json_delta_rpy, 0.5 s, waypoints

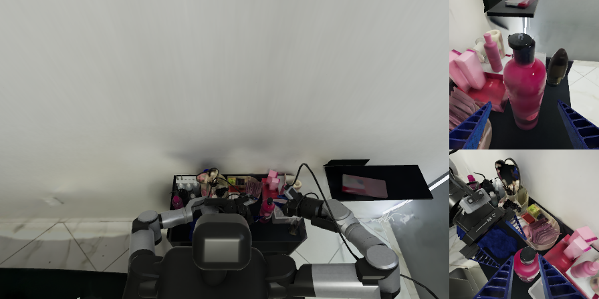R 360 -276 298, 50 64 -58, 79 -62 0, 34. L 368 -213 174, 20 -90 -38, -98 -21 0, 92. Camera -113 -26 1412, 56 -1 -83, 0 -100 1

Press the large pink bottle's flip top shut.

{"right": {"position": {"x": -6.6, "y": -8.3, "z": 27.6}, "rotation": {"roll": 0.1, "pitch": -0.6, "yaw": 0.3}, "grip": 0.58}, "left": {"position": {"x": -7.2, "y": 25.5, "z": 33.9}, "rotation": {"roll": -0.2, "pitch": -0.2, "yaw": -0.2}, "grip": 0.97}}
